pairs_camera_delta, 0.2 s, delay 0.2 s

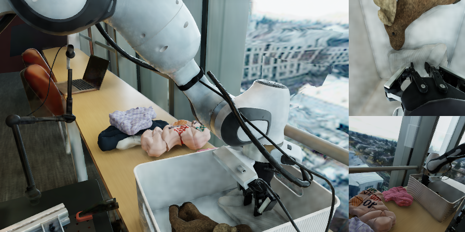R 208 247 681, 0 92 39, -37 -36 86, 39. Camera 527, 0 -92 -39

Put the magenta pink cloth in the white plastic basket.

position x=+0 y=-43 z=-19 rotation rx=+0.0 ry=+0.0 rz=-0.2 grip=+40
